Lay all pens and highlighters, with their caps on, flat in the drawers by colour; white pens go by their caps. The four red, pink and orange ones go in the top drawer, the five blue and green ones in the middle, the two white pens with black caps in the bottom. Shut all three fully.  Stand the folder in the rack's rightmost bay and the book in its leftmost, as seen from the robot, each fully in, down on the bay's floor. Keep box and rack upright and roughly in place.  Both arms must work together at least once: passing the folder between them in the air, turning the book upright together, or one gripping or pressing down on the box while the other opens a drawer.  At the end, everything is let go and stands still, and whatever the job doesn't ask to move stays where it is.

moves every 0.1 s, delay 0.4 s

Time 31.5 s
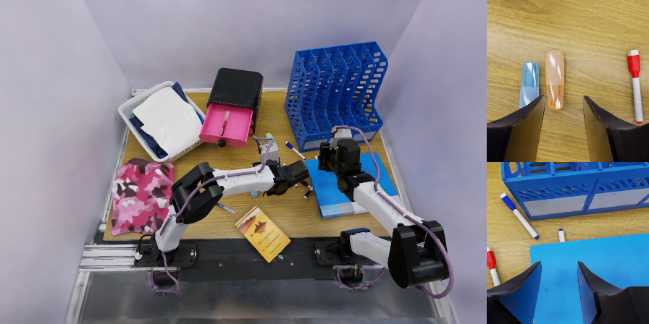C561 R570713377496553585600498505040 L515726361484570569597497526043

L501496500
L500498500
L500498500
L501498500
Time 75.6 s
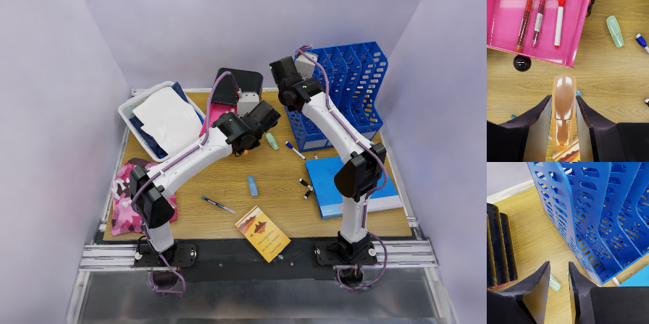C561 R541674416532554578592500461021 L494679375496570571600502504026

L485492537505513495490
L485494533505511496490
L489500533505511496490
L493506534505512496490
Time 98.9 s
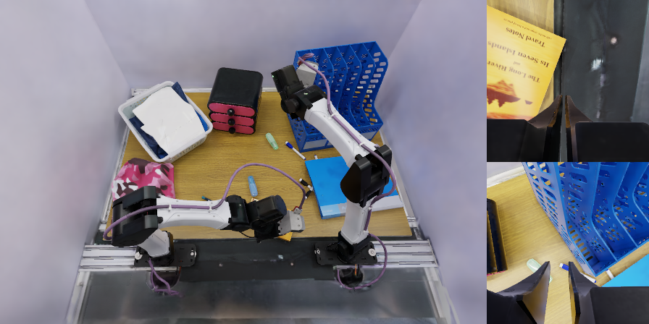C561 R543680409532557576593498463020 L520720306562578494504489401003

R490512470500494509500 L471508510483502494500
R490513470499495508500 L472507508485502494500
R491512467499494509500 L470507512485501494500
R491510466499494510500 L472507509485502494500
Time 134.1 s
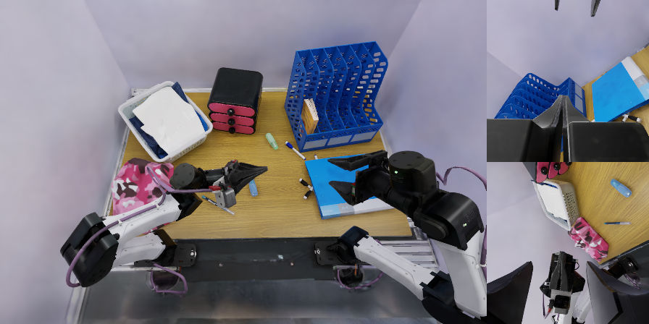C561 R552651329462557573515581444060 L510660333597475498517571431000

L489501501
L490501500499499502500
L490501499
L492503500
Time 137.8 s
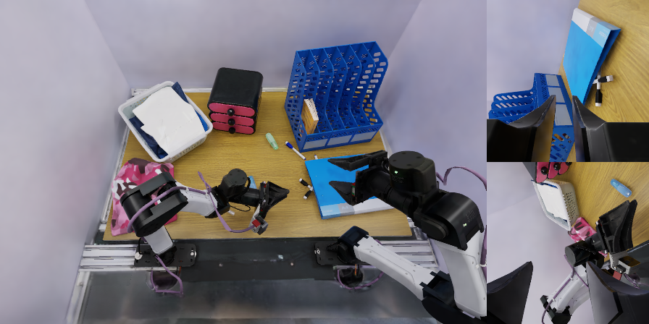C561 R552651329462557573515581444060 L532706333597517485480594473018

L531513501516504502508
L538519501517505503506
L530515499514504503500
L531515499513504502500
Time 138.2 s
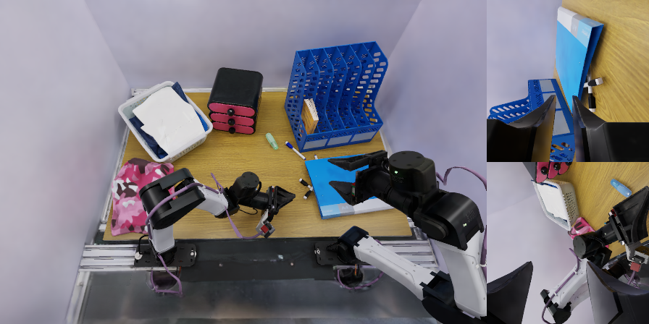C561 R552651329462557573515581444060 L538715333595526484472595484019

L534512499513504501500
L538513499512504500500
L537512497508504500500
L535507496505503498500
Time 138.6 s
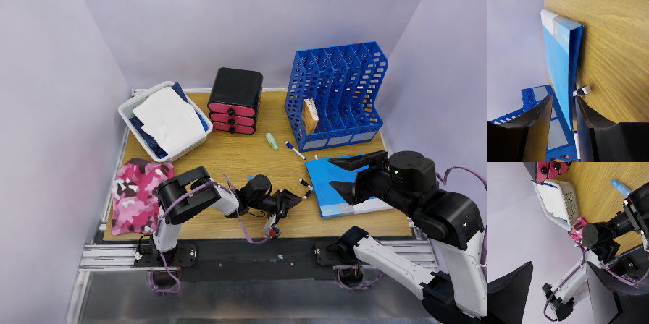C561 R552651329462557573515581444060 L545725333592535484464593495026

L529497498504502496500
L527492497503502496500
L526490497503502496500
L529488497503502495500
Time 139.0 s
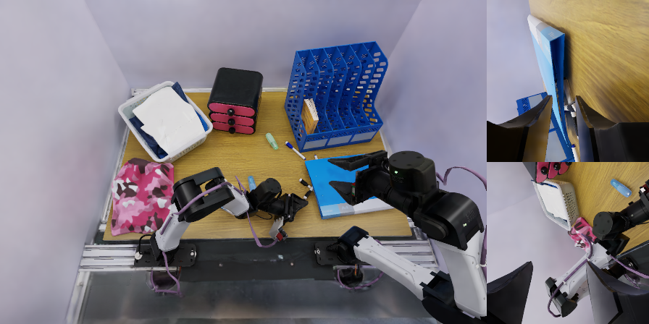C561 R552651329462557573515581444060 L552732333590539483460592501026

L529490496503502496500
L522492495502501497500
L521491496502501497500
L521489496502501496500
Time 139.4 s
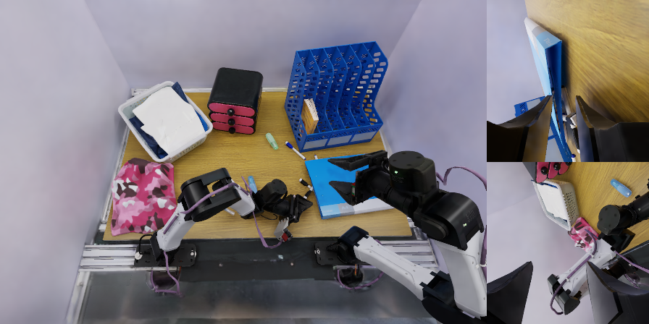C561 R552651329462557573515581444060 L557733333591539483461592502026

L521488497502501496500
L522489496502502496500
L522489495501502496500
L522489496501502496500
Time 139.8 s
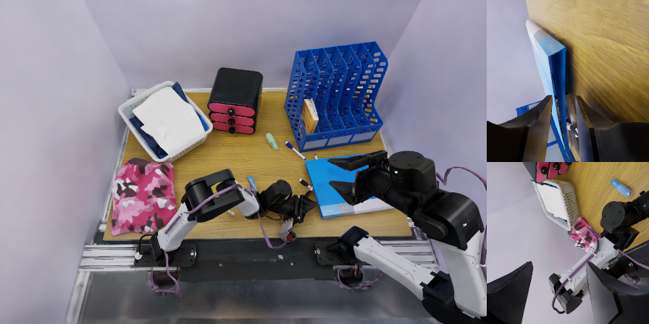C561 R552651329462557573515581444060 L560734333590539483461592503026

L518489495501501497500
L516489495501501497500
L514489495501501497500
L514488496501501496500
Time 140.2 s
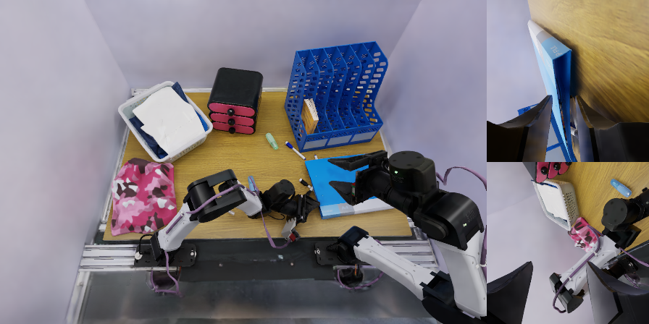C561 R552651329462557573515581444060 L562734333591539483461592504026

L514488496501501496500
L514487496501501496500
L512489496501501496500
L508493498
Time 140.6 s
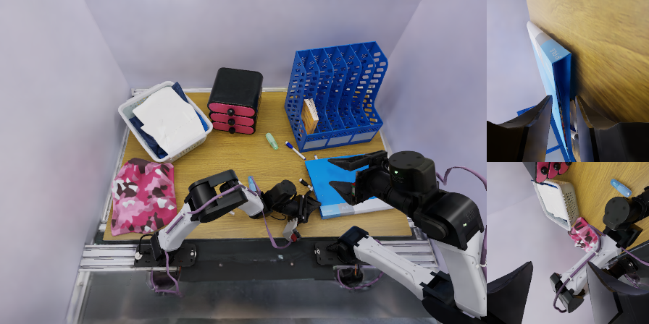C561 R552651329462557573515581444060 L563734333590539483461592504026

L503498500
hold
L500498501
L501497501
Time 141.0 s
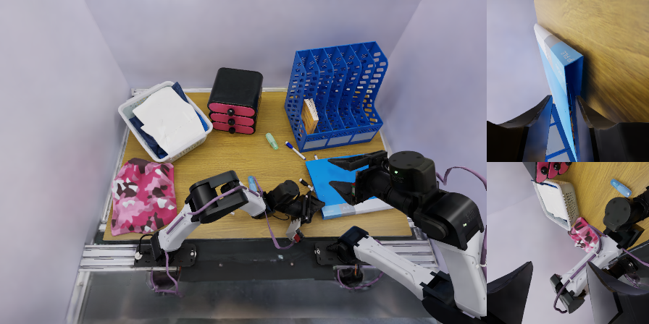C561 R552651329462557573515581444060 L567731331591537482463593505026

L500497501
L500498501
hold
hold
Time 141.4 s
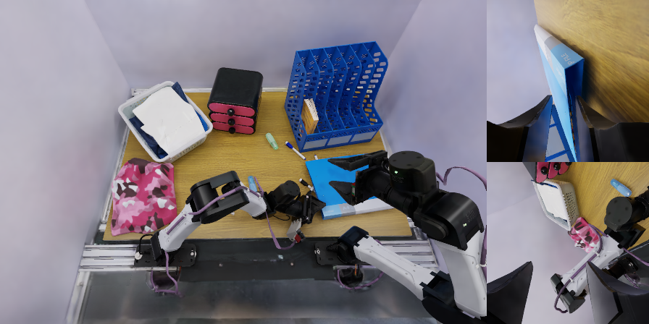C561 R552651329462557573515581444060 L567732331591537482463593504026

hold
hold
R499497503499499501500 L503502500
R498493506 L508503500500500501500
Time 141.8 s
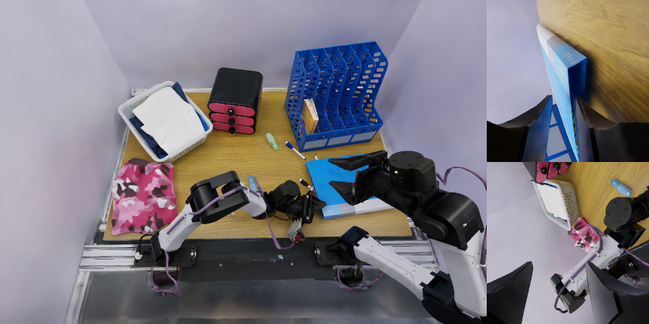C561 R552651329462557573515581444060 L567731332592536482464593505026

R498493506 L513503499
R495493503501497499500 L516502498
R495496499501496499500 L508506496500500501484
R497496499502497499500 L501508497500501501484
R500495501 L498506498500501501478
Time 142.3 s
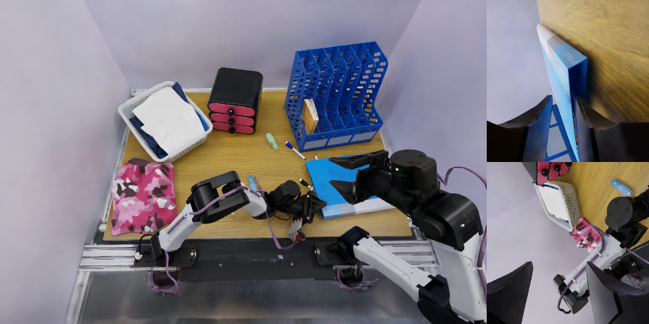C561 R552650330463558573513581443060 L568731332592536483465593505026

R500495502 L498503499500500500489
R500496502 L499500499500500500495
R500497502 L498501499500500500495
R500499502 L498502499
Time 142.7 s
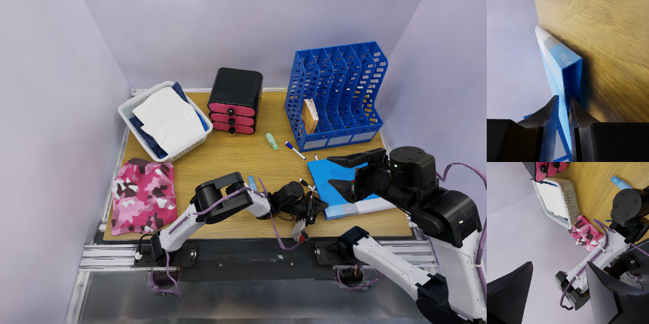C561 R551650330461558571514580442060 L570733332592536483464593505009

L498502499
L498502499
L498503499
L498503499
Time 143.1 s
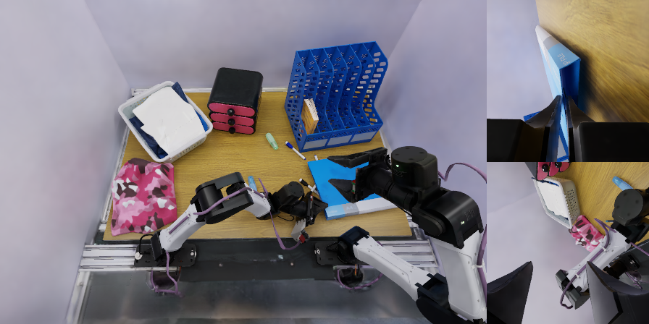C561 R551649330461557572515581444060 L571733332592535483465593505005

L498503499
L498503499
L498492499494500498496
L498482500487500494496
L498471502480500490496
L498463502476500488496
L498456506474500486497
L497453509473499486497
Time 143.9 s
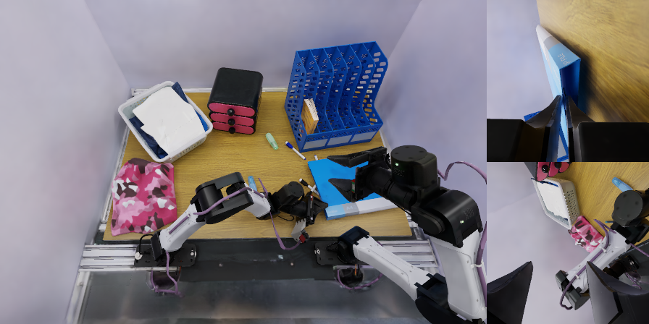C561 R551649330461558572516581444060 L571732332592534483466594503005

L497449512472499485497
L496446515472498485497
L495442519472497484497
L495439521473496484498
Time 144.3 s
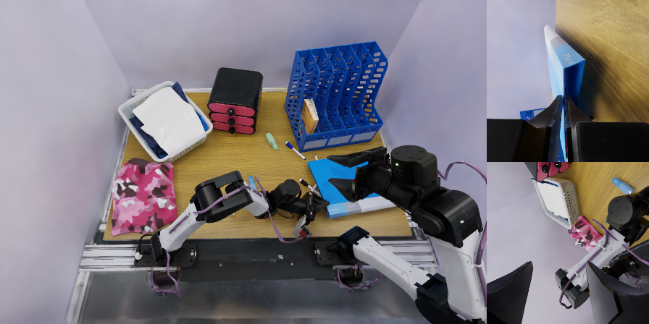C561 R551649330461558572516581444060 L571727332595523479474596486004

L494437523472495484498
L494434525471495484498
L494431526471495484498
L494429526472495484498
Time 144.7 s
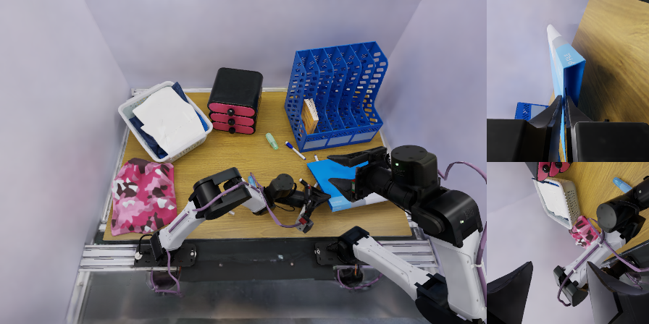C561 R551649330461557572516581444060 L570717336597506478486592463003

L483432518480495486498
L473435511487496489499
L466440504494497491499
L460446499497498493499
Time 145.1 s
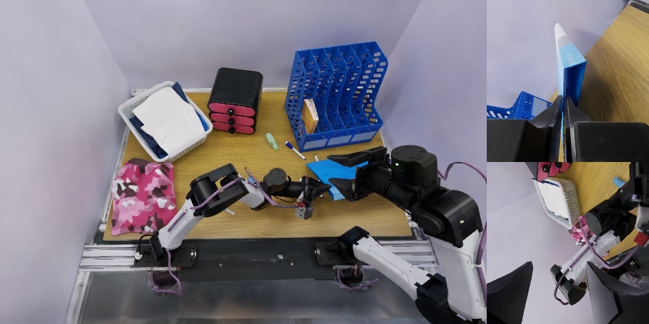C561 R551649330461557572516581444060 L569707341598491484498581441003

L458452497499498494499
L460455498501498494499
L459452498502497493500
L458451497502497493500
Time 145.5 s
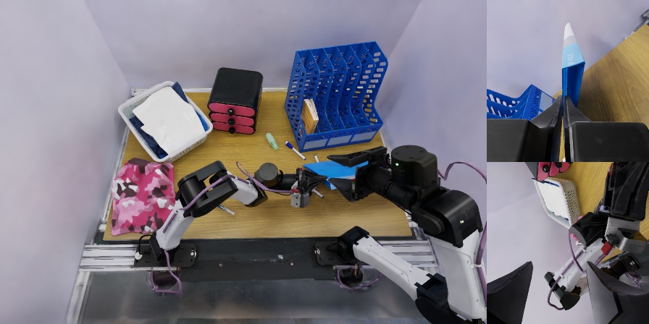C561 R551649330461557572516581444060 L562696343598484489504572431002

L461452496503498493500
L460450495504498492500
L459449495504498492500
L464456495504499493500
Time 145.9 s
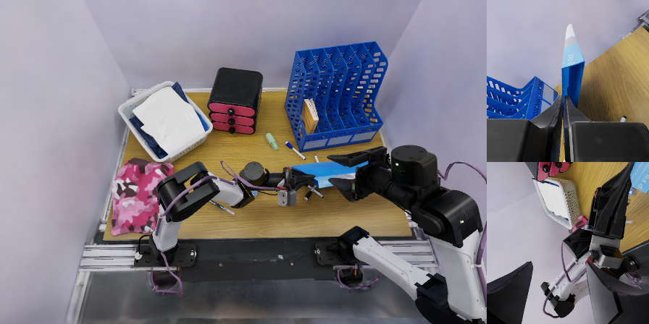C561 R551649330461557572516581444060 L549690342599486493505568427001

L463457495504499494500
L462458494504499494500
L466465495503499495500
L464464493503499495500
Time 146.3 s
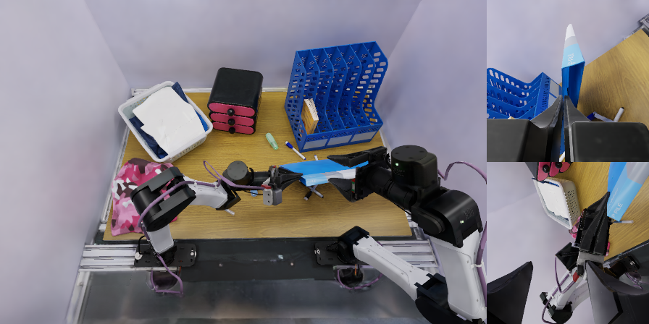C561 R551649330461557572516581444060 L539683340599485495507568427001

L463463493503499496500
L469471494502499497500
L466468494502499496500
L467469493502499496500
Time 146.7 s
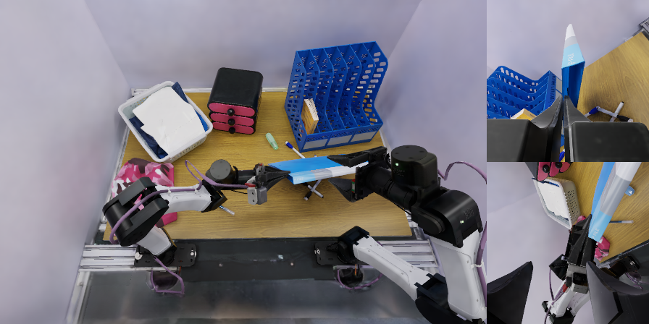C561 R551649330461557572516581444060 L529676339599483496509568427001

L469476495502499497500
L471473495503499496500
L476473496504499495500
L478476497504498496500
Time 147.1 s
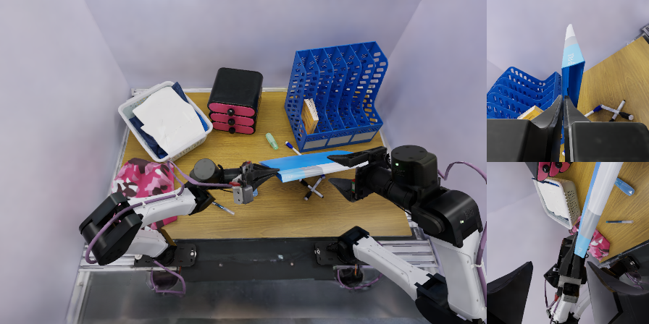C561 R551649330461557572516581444060 L520669337598482497510567427001

L480478497504498496500
L486481497504498496500
L488483498504499496500
L489485499504498496500
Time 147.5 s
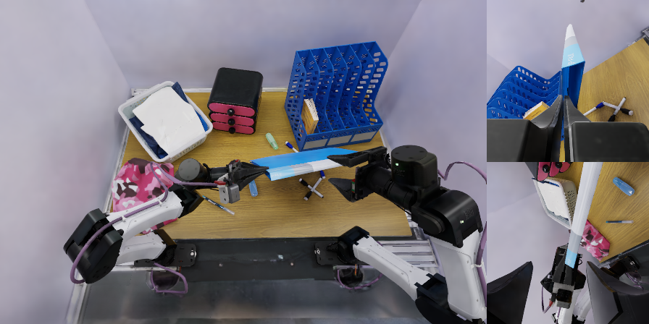C561 R551649330461557572516581444060 L512664335598481498512567427001

L487484500504498496500
L486482499505498496500
L486479499505498495500
L487480498505498496500
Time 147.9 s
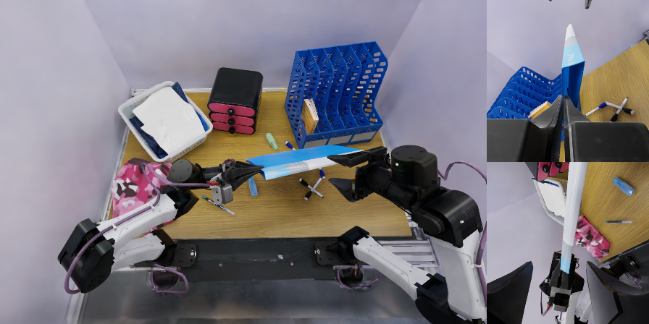C561 R551649330461557572516581444060 L508661335598480499513568427001

L490482499505498496500
L492485499504498496500
L494486500504498496500
L495487501504498496500
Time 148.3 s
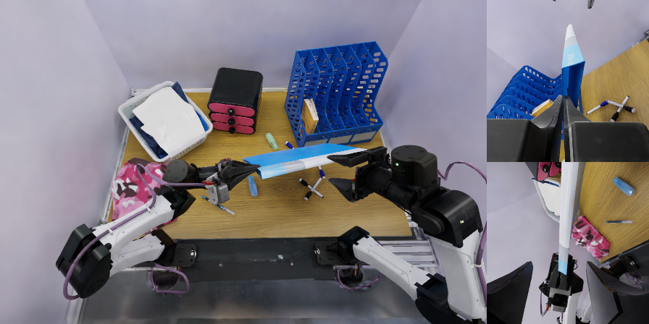C561 R551649330461557572516581444060 L506660335598479500514568428001

L495487501504498496500
L494487501504498496500
L495487500504498496500
L496488500504499497500
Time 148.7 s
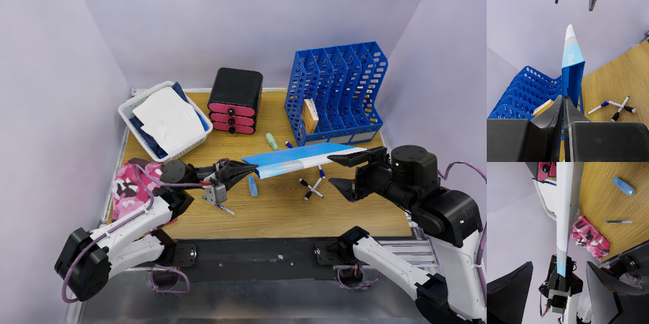C561 R551649330461557572516581444060 L505659334598479500515568428001

L498490499504499497500
L499494501503499498500
L500496501
L500497501
hold
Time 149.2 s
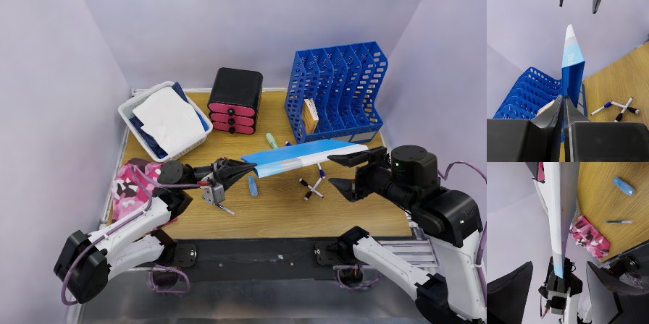C561 R551649330461557572516581444060 L504657334597477500516569430001

hold
hold
R498500505497496500500
R496500510494491501500
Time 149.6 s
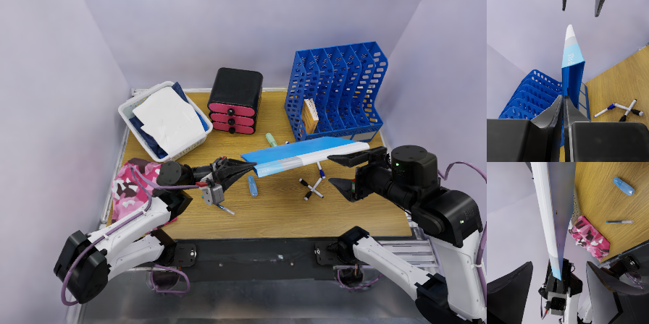C561 R551649330461557572516581444060 L504656334597476500517570431001

R499505523495495500500
R495515529495496499500
R490516517497493499500
R490517518499495499500
R490518520501496499500
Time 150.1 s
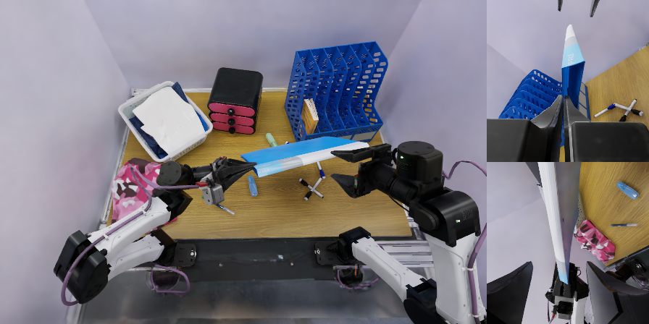C561 R554648334464557574511581442060 L504656334597476500518570431001

R490525521499496499500
R489531520496496498500
R492522514497497499470
R493513509498497499470
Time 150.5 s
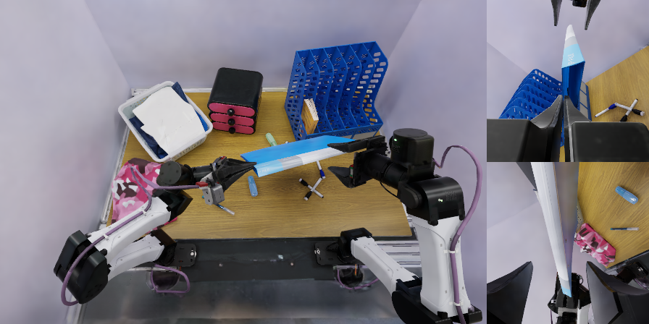C561 R553651341464560571512579439060 L503656334597476501518570431001

R496507504500498499479
R496505502
R496506501
R497507501498498499500
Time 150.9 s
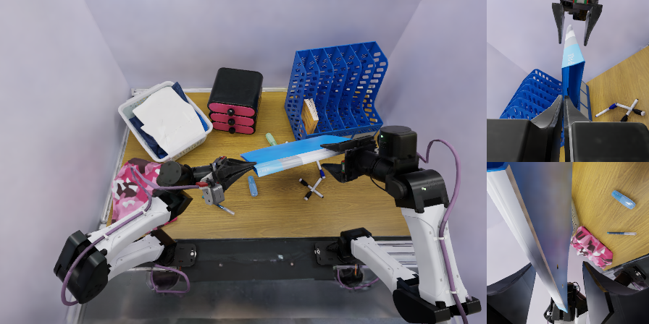C561 R551658346463563568513577437032 L503656334597476501518570431001

R498507501
R500504500499499499476
R500504500499499499476
R500503500500499499484
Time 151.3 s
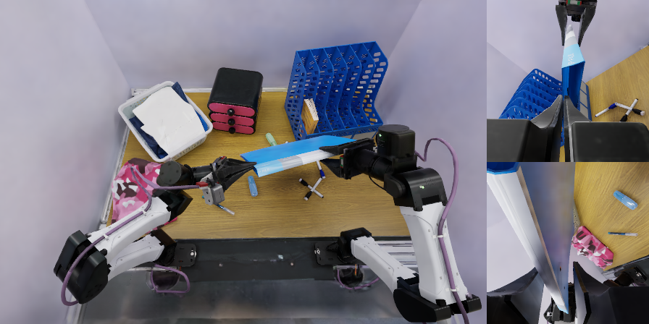C561 R550658346462562569514577438031 L503656335597476501518570431001

R500503499499499499493 L500498500
R500503499499499499493 L500498500
R500502499499499500493 L499497500
R500502499 L499497501
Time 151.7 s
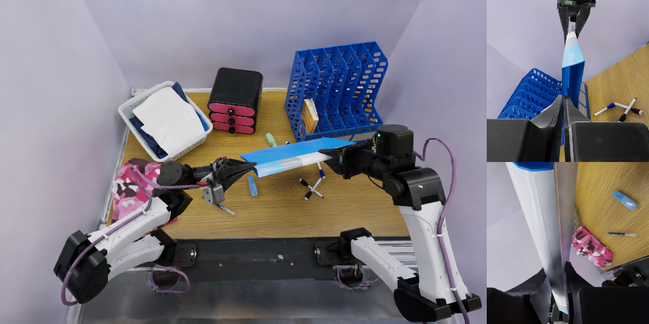C561 R550659346462562569514577438014 L504656334597476501517570431001

R500502499 L499497501
R499502498 L500497500500500499516
R499501498 L500497500500500499516
R499501498 L500497500500500499514
R500498499 L500503500
R501498498 L501504500
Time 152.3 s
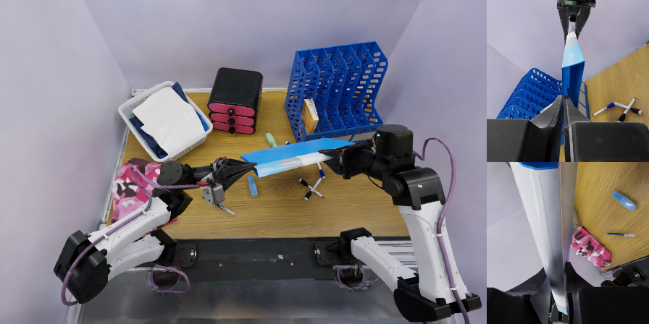C561 R550659346462562568515577438014 L504656334597477501517570431002

R501498499 L501504500
L501504500
L488506492498504502500
L475507484498508502500
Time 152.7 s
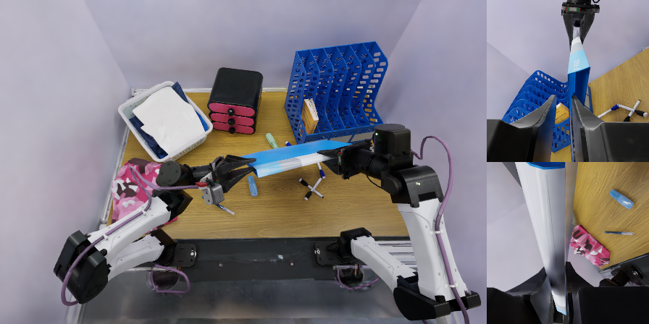C561 R549660347461564566515576436014 L503655334597475501519571432017

L471507480498509503500
L467512483498506503500
R501498501 L472519487496505504500
R500494504503502501490 L478533492492505507500
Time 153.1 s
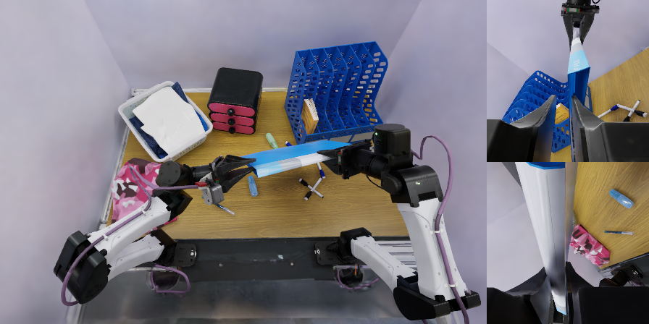C561 R549660347461564566515575436014 L502654334597475500518571432017

R499492506503502502490 L483537495489505508500
R499492505503502502490 L490534494489505508500
R499492505503502503490 L492533495489505507500
R498491505503502503490 L494532497489504507500
